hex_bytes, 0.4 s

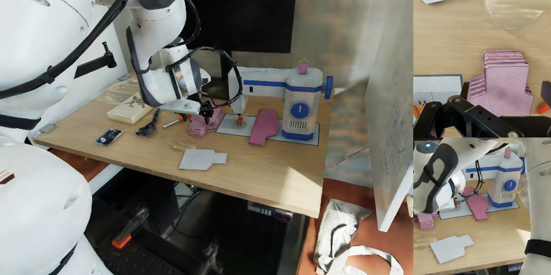R -99 550 837, 9 97 22, -94 0 35, 88. Camera 610, -7 60 80, 99 11 0

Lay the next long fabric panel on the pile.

85E5867758087FB803001
